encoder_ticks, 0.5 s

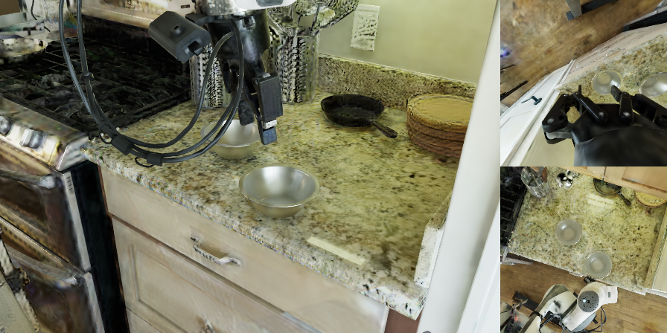R joints -13 -12 -6 -145 -5 144 2, 457 -166 197, 15 -9 -98, 31 95 -4, 70. Camera 57 -601 473, 58 65 -49, 75 -66 0
1895,1906,1980,394,1988,3688,2066,70

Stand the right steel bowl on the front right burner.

1886,2149,1848,576,2510,3551,1645,38
